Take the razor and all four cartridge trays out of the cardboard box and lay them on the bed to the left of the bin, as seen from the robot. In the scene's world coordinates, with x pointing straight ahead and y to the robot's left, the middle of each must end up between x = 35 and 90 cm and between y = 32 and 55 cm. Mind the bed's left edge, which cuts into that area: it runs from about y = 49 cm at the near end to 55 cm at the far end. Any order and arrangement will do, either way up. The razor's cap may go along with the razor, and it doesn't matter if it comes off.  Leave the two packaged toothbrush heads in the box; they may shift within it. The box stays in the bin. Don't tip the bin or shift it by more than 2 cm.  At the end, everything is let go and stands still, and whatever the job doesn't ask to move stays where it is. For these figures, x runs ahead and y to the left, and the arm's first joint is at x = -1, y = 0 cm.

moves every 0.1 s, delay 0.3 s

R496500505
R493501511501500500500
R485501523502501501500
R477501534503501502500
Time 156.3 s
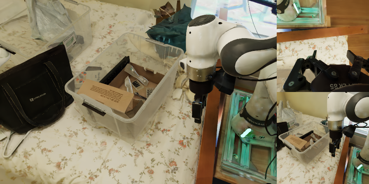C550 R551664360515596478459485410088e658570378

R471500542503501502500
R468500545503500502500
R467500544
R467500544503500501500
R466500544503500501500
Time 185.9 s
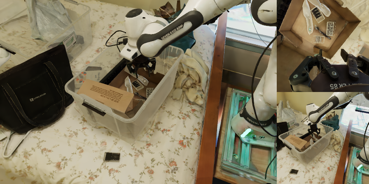C550 R502697444512599499599488504058e592575405

R509539522493502502500
R508540522493502502500
R507540521493501502500
R506538518494501501500
R504534514496501501500
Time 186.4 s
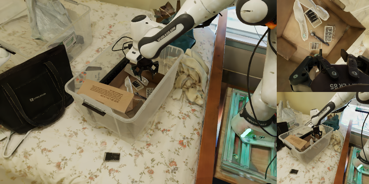C550 R508712452512599491599488504058e588580413

R502528510497501501500
R500519506497501502500
R499514505498501502500
R499511504
R500510504
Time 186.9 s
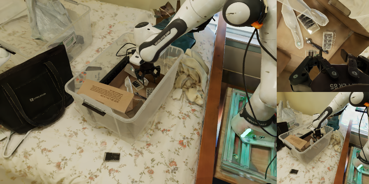C550 R511725458513598486599488505058e583586420

R501510503
R501510503
R501509503
R501509502
R501509502
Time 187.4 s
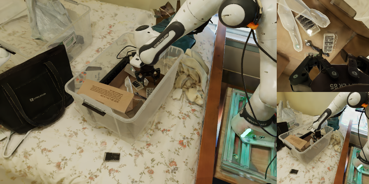C550 R511730458512598485599488505058e581588422

R501506502
R501503502
R501501503
R500500503
R500499503
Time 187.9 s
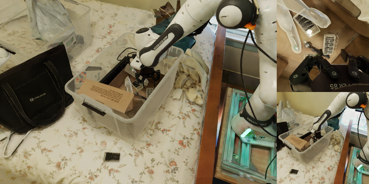C550 R511733458512598485599488505058e580590423

R501500503
R501500502
hold
hold
hold
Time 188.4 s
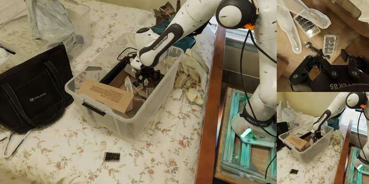C550 R511733459511598484599489504058e580590423

hold
hold
hold
hold
hold
